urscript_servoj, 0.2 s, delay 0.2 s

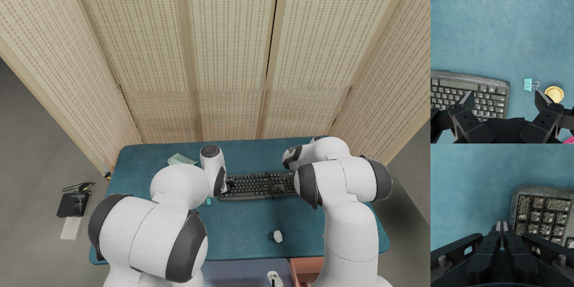R joints 15 33 -22 -119 24 148 99, 570 -341 33, -1 1 -100, -18 98 1, 1. L joints 37 -3 -56 -148 -12 150 115, 437 98 152, 6 -8 -100, -19 98 -9, 85. Camera -76 73 1077, 66 4 -75, 3 -100 -3
servoj([0.2542, 0.5741, -0.3910, -2.0841, 0.4128, 2.5791, 1.7324]) # right
rq_move(251) # right
servoj([0.6461, -0.0557, -0.9777, -2.5760, -0.2116, 2.6158, 2.0083]) # left
rq_move(1) # left

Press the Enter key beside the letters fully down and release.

servoj([0.4211, 0.3583, -0.3892, -2.3175, 0.4232, 2.8055, 1.9018]) # right
rq_move(254) # right
rq_move(0) # left
